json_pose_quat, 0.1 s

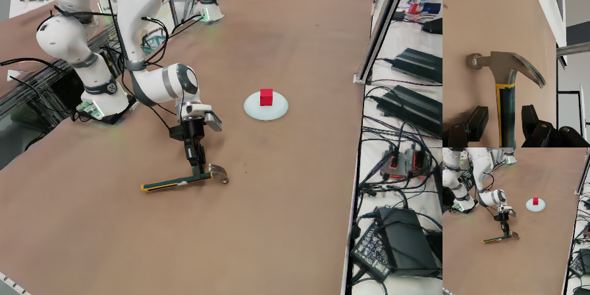R 560 -211 44, 47 -73 -50, 13 -50 86, 43. Camera 851 -533 646, -34 57 -75, 91 41 -11
{"arm": {"position": [0.560, -0.211, 0.044], "rotation": [0.468, 0.847, 0.176, 0.180], "gripper": 0.043}}

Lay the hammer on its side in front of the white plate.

{"arm": {"position": [0.560, -0.210, 0.046], "rotation": [0.468, 0.847, 0.177, 0.180], "gripper": 0.038}}
